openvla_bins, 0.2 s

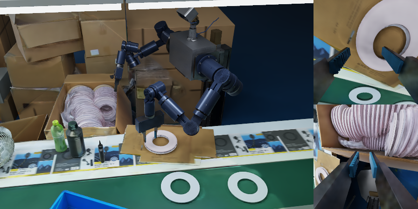R -283 -103 2035, -20 96 17, -16 -21 96, 22. L -38 194 1711, 0 82 57, 86 -29 42, 64. Base. Camera 1201, 0 -83 -56

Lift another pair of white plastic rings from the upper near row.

111 135 164 176 127 149 62 128 128 127 128 128 128 178 128 128 128
